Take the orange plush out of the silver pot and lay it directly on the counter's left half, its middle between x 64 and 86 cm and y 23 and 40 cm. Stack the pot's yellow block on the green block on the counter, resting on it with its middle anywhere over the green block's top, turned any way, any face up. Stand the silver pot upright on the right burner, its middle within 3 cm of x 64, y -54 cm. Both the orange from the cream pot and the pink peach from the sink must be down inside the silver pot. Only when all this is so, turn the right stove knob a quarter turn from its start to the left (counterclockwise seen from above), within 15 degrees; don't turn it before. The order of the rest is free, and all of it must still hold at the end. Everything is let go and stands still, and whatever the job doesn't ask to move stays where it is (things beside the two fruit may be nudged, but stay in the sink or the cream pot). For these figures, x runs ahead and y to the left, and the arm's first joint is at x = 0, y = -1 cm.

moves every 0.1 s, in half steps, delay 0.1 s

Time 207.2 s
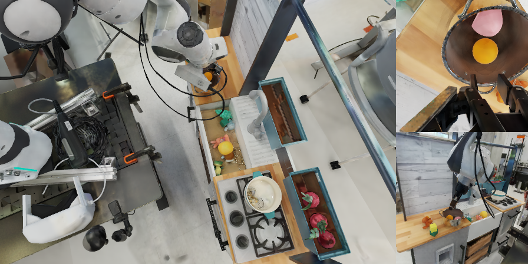C570 R506694392522593531416502554031e422556339

R461490483498494506500
R465490488500494504500
R470486491500496504500
R477486495
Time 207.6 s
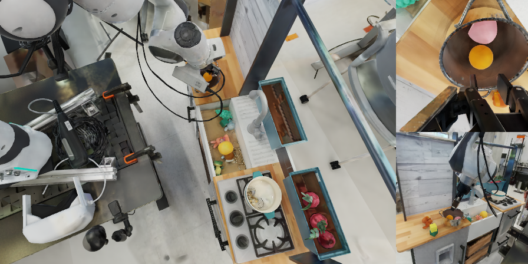C570 R503694390520593530415501552031e422553338

R485490498
R493496500
hold
R502506501
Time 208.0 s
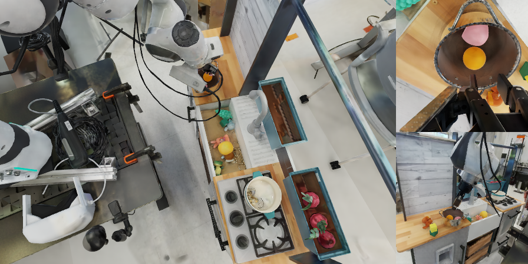C570 R501692390518593531414500552031e421551337

R503506502
R505506503
R505506503
R506506502
R506506502
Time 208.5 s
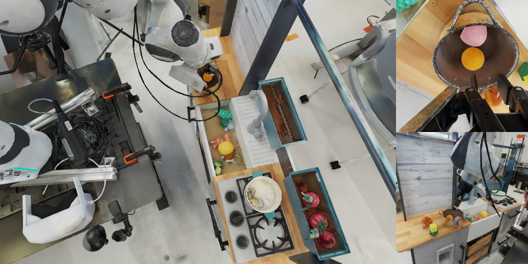C570 R501692390518593531414500551031e420551338

R507506500
R507506500
R507506500
R508504503
R507502504
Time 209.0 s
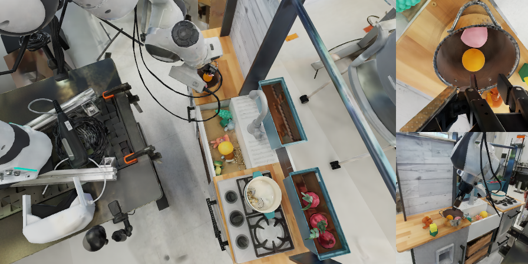C570 R501693389518593531414500551031e420551338

R507502504
R503500502
hold
hold
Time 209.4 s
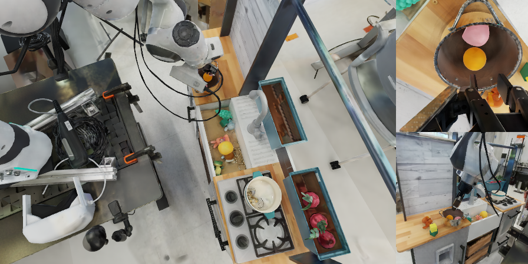C570 R502693390518593531414500551031e421552338

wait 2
R493504500e497500505
R478512498496500502500e484500521
R459522498490496505500e467502545
R440528498484492506500e445502569
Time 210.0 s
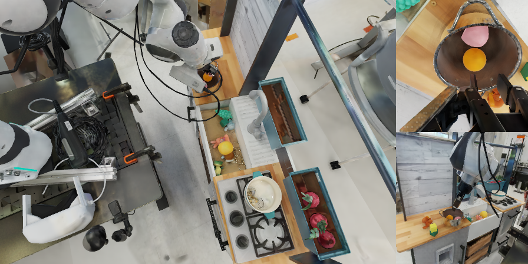C570 R500694390518594530415500553031e418552341

R429522500481490504500e422502586
R431506504481490500500e406498592
R438488508483490497500e398494587
R450472511488490497500e399490573
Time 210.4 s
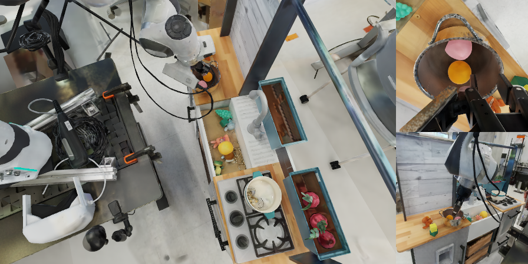C570 R492696392516596522414503550031e408553353

R461466509492492495500e411490555
R475472498495494497500e438490534
R482486487496496500500e467492515
R489500476
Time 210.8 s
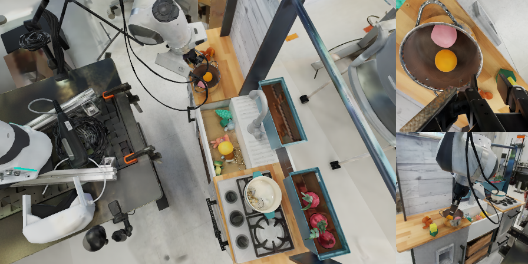C570 R488690397520596520413508548031e396552361

R491508473
R491510473
R489508476
R487508480
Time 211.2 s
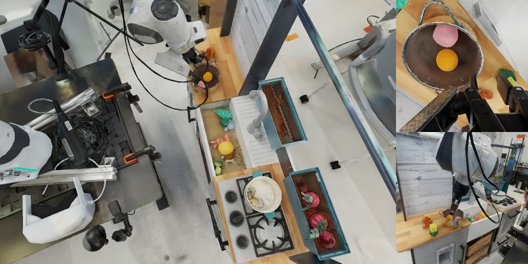C570 R488691396519596519413508548031e395552361

R489506484
R493502489
R496498495
R498496499
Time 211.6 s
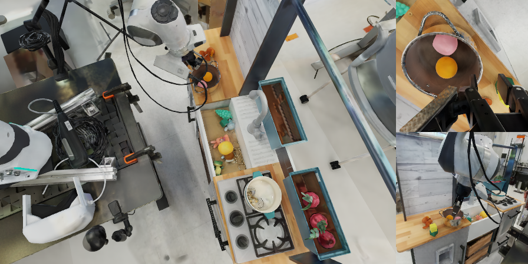C570 R487692394518597518412508547031e395552361

R499494502
R499494502
R500494504
R498494503
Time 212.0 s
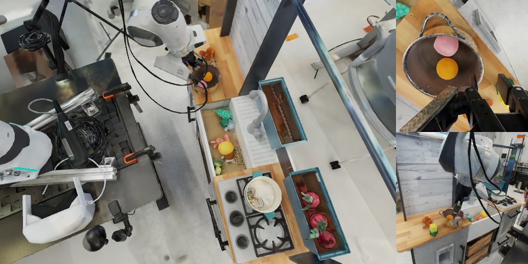C570 R487692393518597519412507547031e395552361

R498496503
R496498502
hold
hold
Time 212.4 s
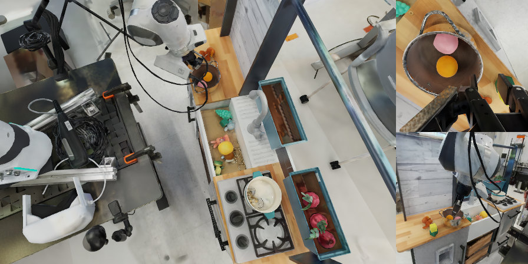C570 R487691394518596519412507547031e395552361

hold
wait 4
R511526509
R518546516500504500500
R524562522
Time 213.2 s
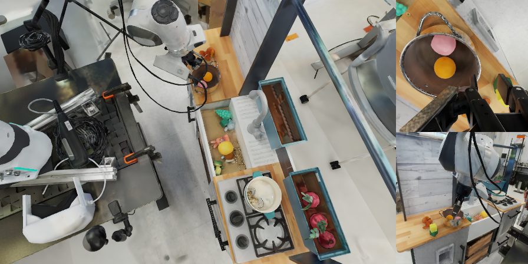C570 R486692394517597520412505547031e396553361

R530560519
R531564518498504496500
R530562516498504496500
R527558517498504496500
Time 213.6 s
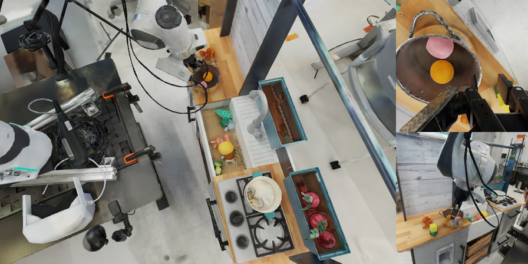C570 R487698396516597520412504548031e398557362

R527552517498504496500
R525544513499504494500
R523540512499504494500
R521538508499504494500
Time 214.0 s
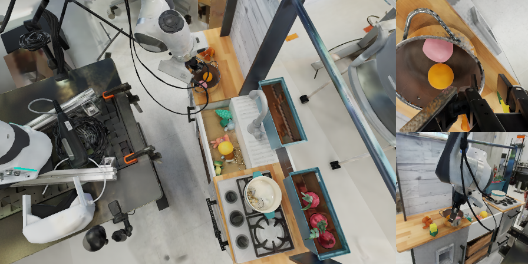C570 R488702397516597520412504548031e400561362

R519538507497504493500
R518540505496502495500
R518536505496502495500
R518532505496502495500
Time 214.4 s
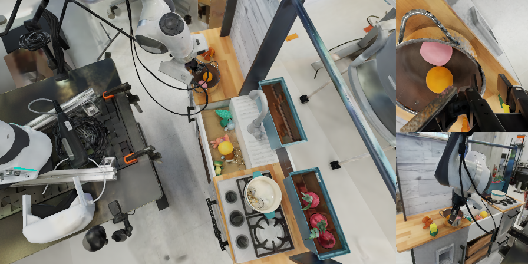C570 R488705397516597520412504548031e400563363

R517526506499502494500
R517522506499502494500
R517520506499502494500
R517520503497502493500
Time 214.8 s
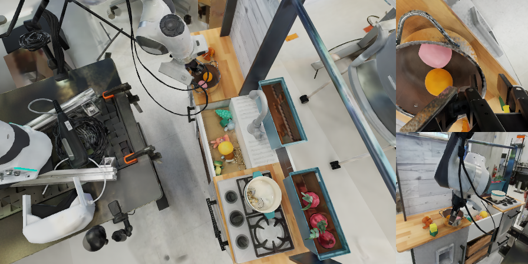C570 R489706397516597520413504548031e401565363

R515518502
R511516502
R506510502
R503502502
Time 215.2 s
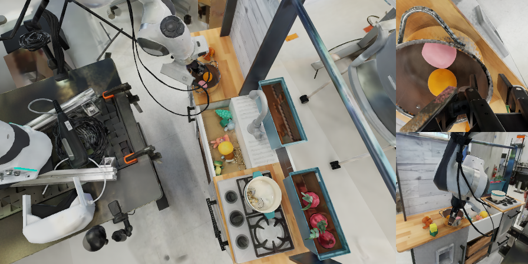C570 R490709397518596519413507548031e401567364

hold
R499494502
R498494499
R497494498
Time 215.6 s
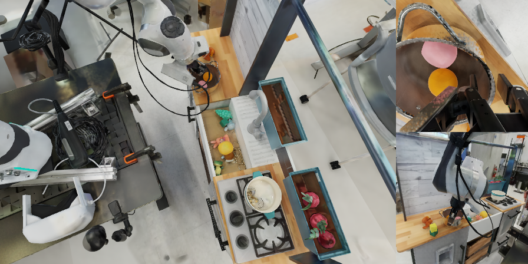C570 R491709398519596519413507549031e401568364

R495496497
R495496497
R495496497
R495496497
R495496497
R495496497499500502470
R495496497499500502470
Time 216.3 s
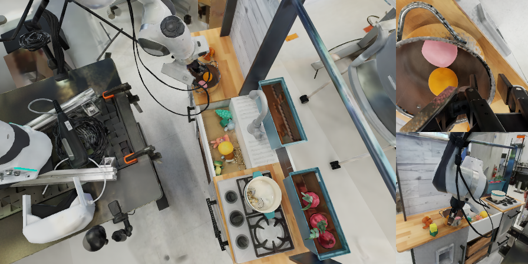C570 R491709398519596519413508549029e401568364

R495498497501500503472
R495498497501500503482
R495498497501500503491
R497498498501500503494
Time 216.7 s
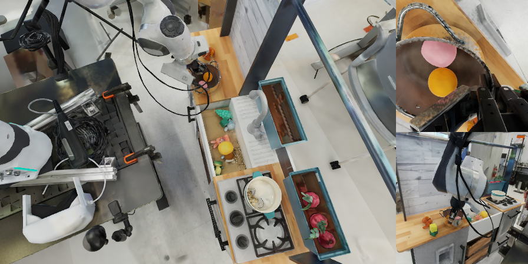C570 R491709398519596519413508549007e401568364

R496498500501500503494
R497498501501498503494
hold
hold
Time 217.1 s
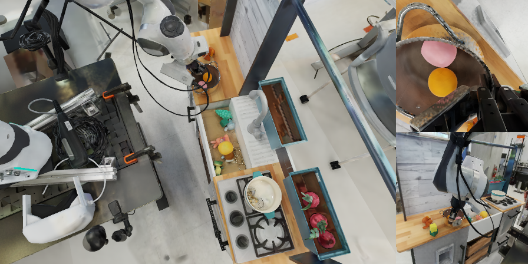C570 R490708398519596519413507550007e401567364

hold
hold
R497486498
R493470493
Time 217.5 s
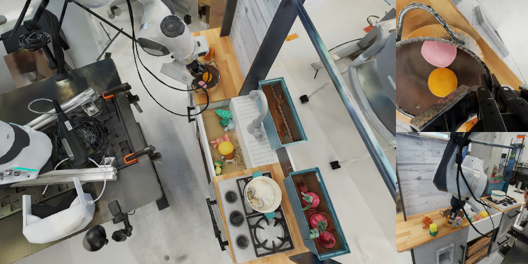C570 R490708398518597519413506549007e400566364

R501432477
R507396462
R519380432501500498494
R524380409
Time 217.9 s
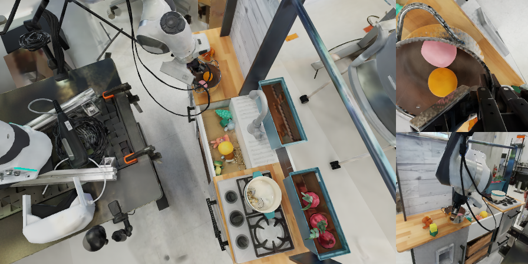C570 R492699393518597518413507549007e400559362

R522404398
R519430399
R519448406
R516468437
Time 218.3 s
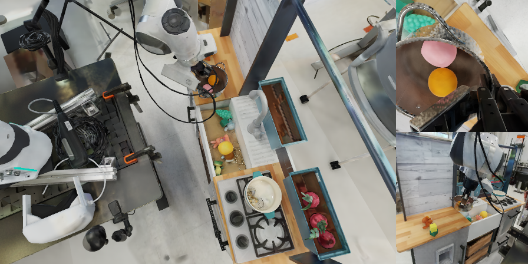C570 R496687378518597518414506551007e400549356

R521472440501498498494
R526472436
R533470426
R530474441
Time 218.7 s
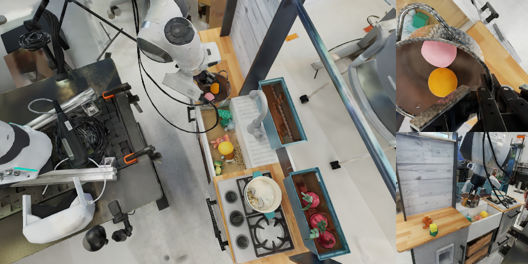C570 R498684367517597518414506551007e402545352

R532474438
R534474434
R538472425
R533476440
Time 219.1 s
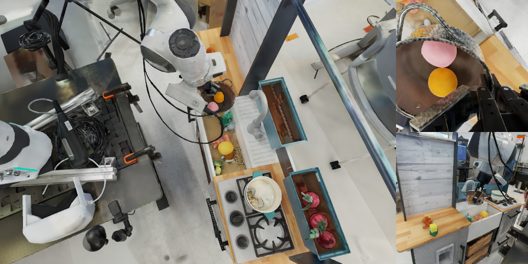C570 R502682356517597518414506551007e405543348

R535476437
R537478434
R541478424
R536480440
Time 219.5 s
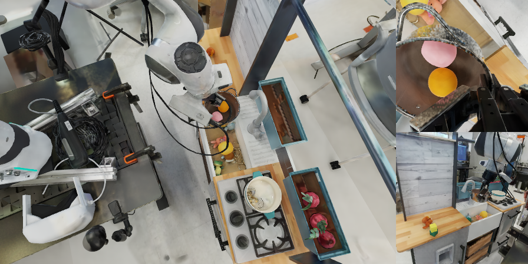C570 R505680345517597518414505551007e408541344

R538480436
R540480433
R545480425500498496494
R540482440
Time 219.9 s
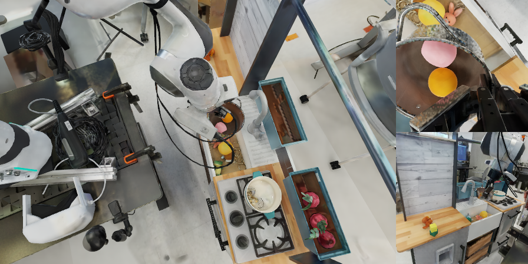C570 R508679334517597518415505552007e411541340

R545482436502498494494
R551482435502496494494
R556482427502496494494
R552484443502496494494
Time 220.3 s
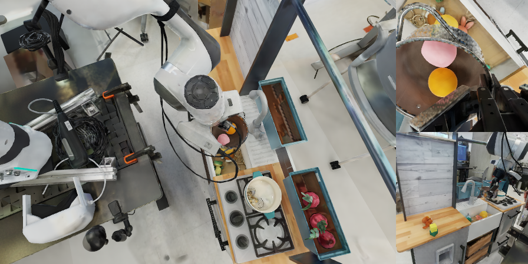C570 R510678323516597518415505553007e414541336

R557486436502496494494
R557488432500496493494
R561490423499494494494
R556492438499494494494
